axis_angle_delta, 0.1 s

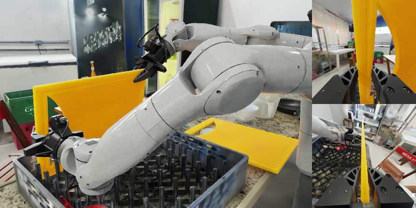R 541 284 270, 10 83 -56, 98 0 18, 11. L 568 618 170, 100 0 -2, 0 -100 -1, 32. Camera -83 866 460, 64 -71 -31, -74 -67 1

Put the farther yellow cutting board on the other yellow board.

right position: -0.3 0.0 2.4; rotation: 0.51 -0.78 -0.36 0.4; gripper: 0.0
left position: -0.4 -0.1 2.3; rotation: -0.21 -0.57 -0.79 0.3; gripper: 0.0
